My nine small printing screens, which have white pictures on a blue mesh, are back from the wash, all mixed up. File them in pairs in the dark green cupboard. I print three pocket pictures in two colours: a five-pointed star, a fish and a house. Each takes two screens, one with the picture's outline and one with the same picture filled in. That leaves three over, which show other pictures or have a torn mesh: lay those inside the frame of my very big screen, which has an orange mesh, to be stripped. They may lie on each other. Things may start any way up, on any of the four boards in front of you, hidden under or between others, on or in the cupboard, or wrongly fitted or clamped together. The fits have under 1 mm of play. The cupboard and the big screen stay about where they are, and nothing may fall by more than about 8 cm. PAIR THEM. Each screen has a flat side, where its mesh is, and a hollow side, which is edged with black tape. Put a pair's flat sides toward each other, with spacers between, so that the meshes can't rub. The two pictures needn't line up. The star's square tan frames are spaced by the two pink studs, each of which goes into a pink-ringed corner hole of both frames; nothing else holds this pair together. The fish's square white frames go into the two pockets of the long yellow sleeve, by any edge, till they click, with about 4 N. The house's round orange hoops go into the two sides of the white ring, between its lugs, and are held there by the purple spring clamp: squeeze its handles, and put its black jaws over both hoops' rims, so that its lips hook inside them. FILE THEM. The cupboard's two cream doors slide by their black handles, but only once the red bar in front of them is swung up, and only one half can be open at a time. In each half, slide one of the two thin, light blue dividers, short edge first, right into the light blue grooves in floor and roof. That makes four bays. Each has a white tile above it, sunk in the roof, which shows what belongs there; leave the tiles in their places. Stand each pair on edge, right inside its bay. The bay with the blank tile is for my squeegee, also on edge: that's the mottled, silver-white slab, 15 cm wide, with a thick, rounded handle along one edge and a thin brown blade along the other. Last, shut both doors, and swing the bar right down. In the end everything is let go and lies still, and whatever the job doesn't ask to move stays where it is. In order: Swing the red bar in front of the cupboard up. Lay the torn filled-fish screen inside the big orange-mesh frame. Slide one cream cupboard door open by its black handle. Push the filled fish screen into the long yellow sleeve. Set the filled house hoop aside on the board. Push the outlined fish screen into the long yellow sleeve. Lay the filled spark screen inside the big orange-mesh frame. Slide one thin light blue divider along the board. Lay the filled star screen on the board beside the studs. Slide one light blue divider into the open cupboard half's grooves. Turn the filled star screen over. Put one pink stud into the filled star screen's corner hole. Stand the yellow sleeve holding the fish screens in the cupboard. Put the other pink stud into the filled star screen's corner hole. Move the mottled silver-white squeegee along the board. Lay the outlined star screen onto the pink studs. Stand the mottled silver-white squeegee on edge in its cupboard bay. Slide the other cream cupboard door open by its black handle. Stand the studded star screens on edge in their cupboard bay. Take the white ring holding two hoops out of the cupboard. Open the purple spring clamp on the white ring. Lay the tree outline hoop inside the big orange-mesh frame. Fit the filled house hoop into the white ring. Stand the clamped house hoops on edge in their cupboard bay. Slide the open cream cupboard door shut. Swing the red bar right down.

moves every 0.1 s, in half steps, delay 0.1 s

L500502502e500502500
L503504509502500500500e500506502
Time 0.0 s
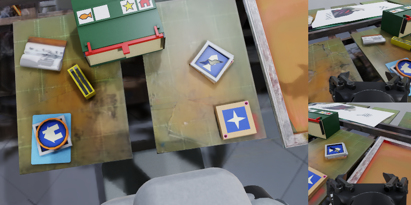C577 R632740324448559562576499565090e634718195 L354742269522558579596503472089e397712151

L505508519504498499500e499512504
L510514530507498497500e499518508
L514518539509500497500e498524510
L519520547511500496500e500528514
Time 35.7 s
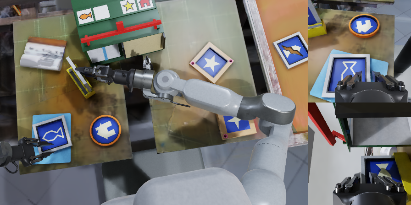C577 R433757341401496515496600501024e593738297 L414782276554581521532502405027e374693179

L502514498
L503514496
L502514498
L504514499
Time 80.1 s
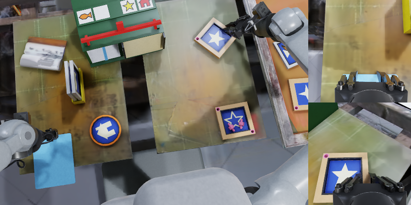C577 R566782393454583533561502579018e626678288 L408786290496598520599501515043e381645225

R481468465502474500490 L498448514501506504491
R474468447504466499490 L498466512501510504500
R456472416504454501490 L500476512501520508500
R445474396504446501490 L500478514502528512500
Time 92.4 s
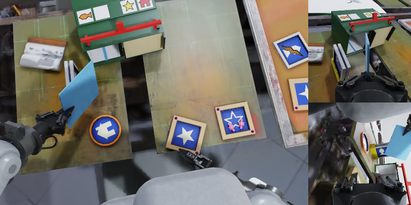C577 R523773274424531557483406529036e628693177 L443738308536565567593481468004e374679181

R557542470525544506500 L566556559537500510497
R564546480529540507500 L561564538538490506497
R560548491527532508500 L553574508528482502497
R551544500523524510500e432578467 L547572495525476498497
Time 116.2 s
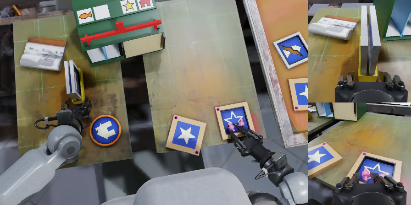C577 R568784298450558565580502559029e618695167 L433786325488573567599501516058e374723213

R504504501
R504504501
R504504501
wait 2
L500500500500500500460
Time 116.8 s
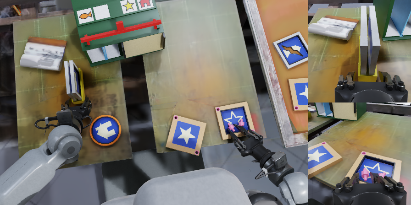C577 R569785298451558565580502559029e619695167 L433786325488573568599501515058e374723213

L500500500500500500460
L500500500500500500460
L500500500500500500460
L500500500500500500460
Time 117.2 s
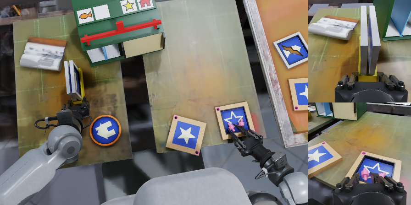C577 R569785298451558565580502559029e619695167 L433786325488573568599501515041e374723213

L500500500500500500460
hold
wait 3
R500500500500500500480
R500500500500500500480
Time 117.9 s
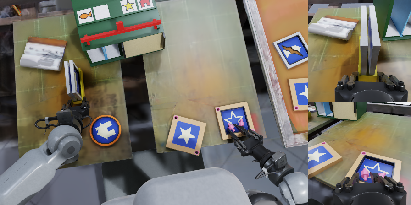C577 R569785298451558565580502559023e619695167 L433786325488573568599501515041e374723213

R500500500500500500487
R498498500500500500492
R498498500500500500492
R498498500500500500492
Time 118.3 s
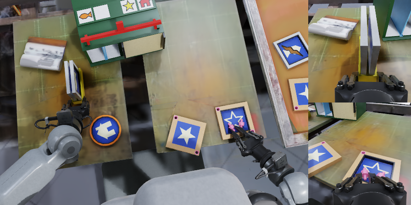C577 R569785298451558565581502559017e618695167 L433786325488573568599501515041e374723213

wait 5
R498476500 L500476500
R498456500502498500490 L500450500
R490458498509496495490 L499456504
R484472498514496490490 L499476508
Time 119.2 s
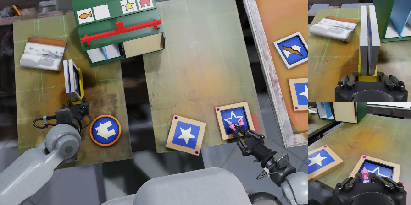C577 R568780298451557565580500560017e617693166 L433782324489574567599501515041e373721213

R466480495523492485490e466508472 L500494502e493484503
R455486493529488480490e458518469 L500494502e493482505
R444484495536486479490 L498494502
R436482494542484478490 L500496500
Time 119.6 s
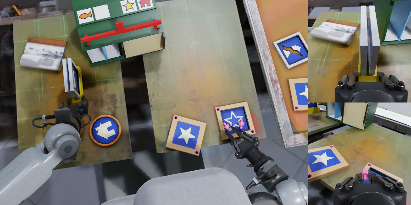C577 R562776297453552571573477564017e610694161 L433780325488573567599501515041e373719214

R434482492542484478490
R437486490540486476490
R440488493540484476490
R440486495540480478490e496534501
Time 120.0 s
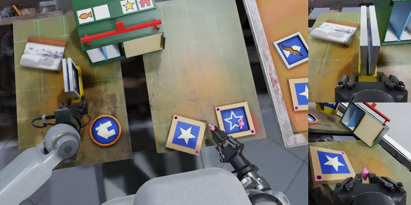C577 R549772295451537579556443561017e603699156 L433780325488573567599501515041e373719214

R441490499542474474490e525540520
R432492497545464471490 Le495486505
R433492500545462471490 Le495484505
R437490504545464471490e542558543
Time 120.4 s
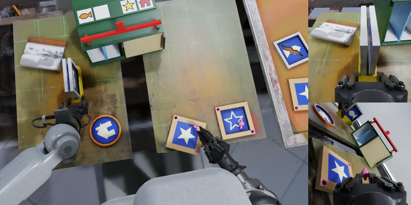C577 R534769295439521576525414544017e605709160 L433780325488573567599502515041e372718214

R440490507545462471490e561554560
R439492505543458470490
R446494508541456470490
R450492510541454472490e586540609
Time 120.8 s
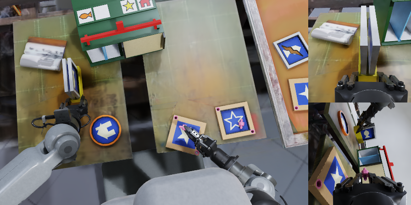C577 R522767295423515562495402518017e616720173 L433780325488573567599501515041e372717215

R455494515543452470490e597528632
R452498511541450468490
R457498514539450470490
R465498517539448474490e579490670
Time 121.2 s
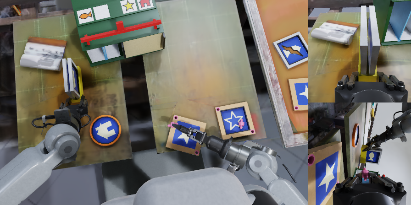C577 R514767297410517541476404488017e629725194 L433780325488573567599501515041e372717215

R471500520540448474490e575466692 Le497488506
R473508516539446470490 Le495486505
R481506519539446472490
R486504526540448474490e510470657
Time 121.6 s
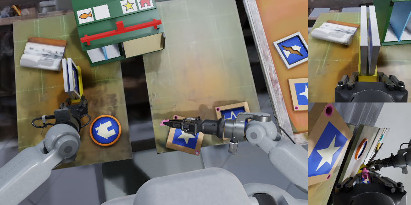C577 R508767299404527511471417453017e640723226 L433780325488573567599501515041e371716215

R491504531540450476490e493490637
R497504530540448476490
R498496538539450482490
R492492537539450486490e458514611
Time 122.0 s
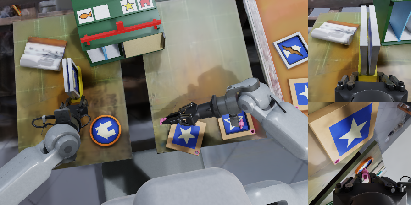C577 R507770301412545484483438423017e638723251 L433780325488573567599501515041e371716215

R497496532538448488490e462490614
R506498529541446486490
R510500526540448488490
R514500516540446492490e467462580
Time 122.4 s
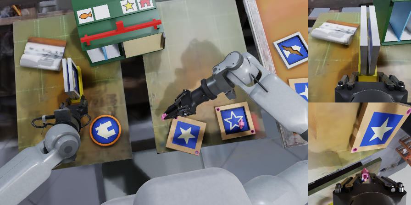C577 R508772304428560466511462408017e630724271 L433780325488573567599501515041e371715215

R523504508537446494490e480448566
R534508503538448492490
R545508485537446496490
R552506464536442500490e513446508 Le497490504
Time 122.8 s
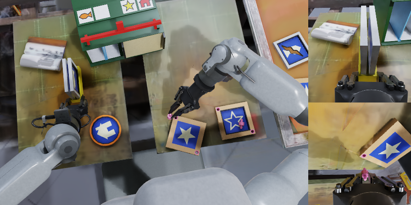C577 R514774304446574459547486413017e626717282 L433780325488573567599501515041e371715215

R566506437528446500490e532434487 Le497488506
R581504423522452499490
R579502411512460500490
R572498402504468499490e542448450
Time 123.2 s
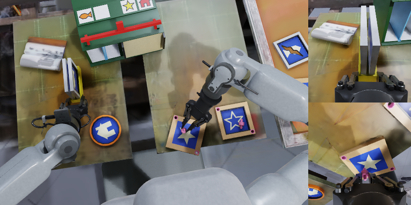C577 R527775290462581456578502437017e631708279 L433780325488573567599501515041e371714216

R555502421498480498490e532452462
R539502445498488500490
R518512473
R506522485
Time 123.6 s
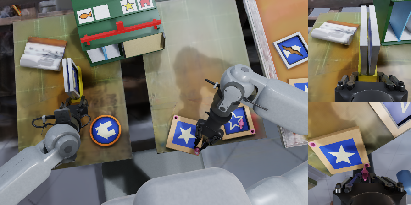C577 R537776274469581451586502450017e636701272 L433780325488573567599501515041e371714216

R501516492
R501506496e499488504
Re499488506
R501498504
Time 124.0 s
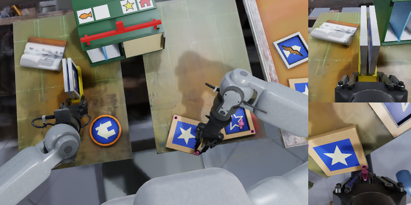C577 R537779273469581450586502450017e637701272 L433780325488573567599501515041e371714216

R499498504
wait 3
R502500502
R501502504
R501504504
R500504502
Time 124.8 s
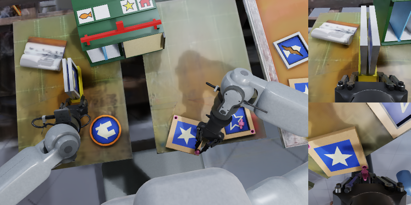C577 R537779274469581450586502449017e637699272 L433780325488573567599501515041e371714216

R500506500e496484510
R500506500e496482512
R501502504
hold
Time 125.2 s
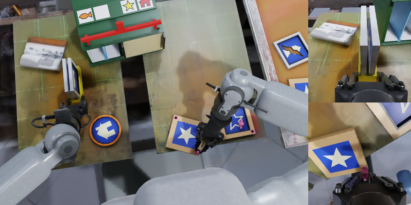C577 R537780274469581450586502449017e637698272 L433780325488573567599501515041e371714216

hold
hold
R498504500
R500506500
R502510500
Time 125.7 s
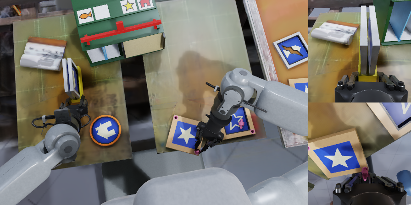C577 R537780274469581450586502449017e636697273 L433780325488573567599501515041e371714216

R500512500
R500512500e494486511
R500510498e494484511
R502504502
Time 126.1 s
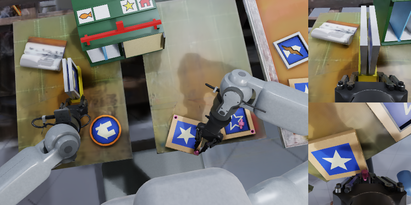C577 R537782274469581450586502449017e636696273 L433780325488573567599501515041e371714216

hold
hold
hold
R502500502500500498514
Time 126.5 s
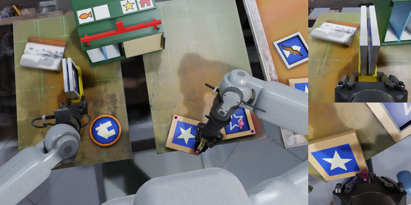C577 R537782274469581450586502449017e636695274 L433780325488573567599501515041e371714216

R502500502500500498514
R502500500500500500510
hold
hold
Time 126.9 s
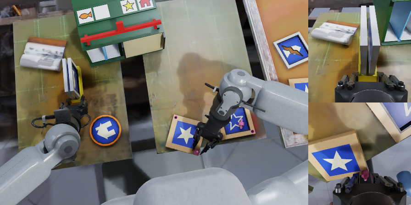C577 R537782274469581451586502449029e636695274 L433780325488573567599501515041e371714216

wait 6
R501484504 L507496493494502501490
R505466509 L514492486486504500490
R505454519 L527480484480508499490
R505452521 L531472483476508500490
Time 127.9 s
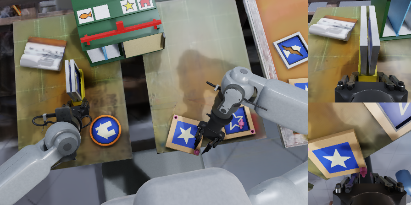C577 R539777275469581449586501449029e636694273 L436780321491580559599503512041e371714220

R501472516e500478502 L537466485476504498490
R498490510e497478506 L539464486476500496490e507482572
R499498506 L535466495484492496490e507472570
R497498504 L530472503492488499490
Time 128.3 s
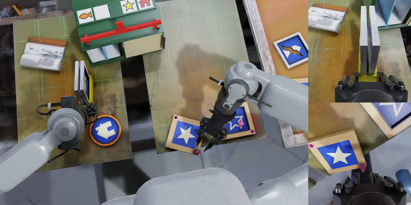C577 R539773277469581450586501449029e637691273 L444773316493589544599502513041e373714232

R496498501 L533486507502484498490
R496498501 L536494516512480498490e513496547
L542516519520484499490e517500545
Re497482508 L545528525528488504490
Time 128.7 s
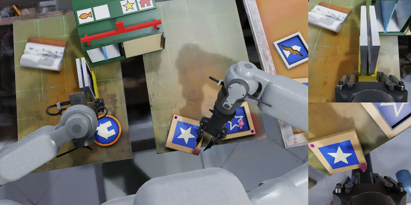C577 R539773277469581450586502449029e637691273 L450772321487585551596499527041e377715242

Re495480507 L548548516525494508490
L549560508521502511490e535530550
L534552503513504510490e526516539
L520538503507504509490
